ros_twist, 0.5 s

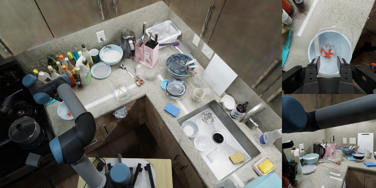R 493 465 229, 11 -24 -96, -58 -80 14, 36. Camera -182 -126 1450, 51 0 -86, 0 -100 0

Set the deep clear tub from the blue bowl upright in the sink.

twist: {linear: {x: 0.017, y: 0.026, z: -0.075}, angular: {x: -0.01, y: 0.01, z: 0.01}}
gripper: {position: 0.036}
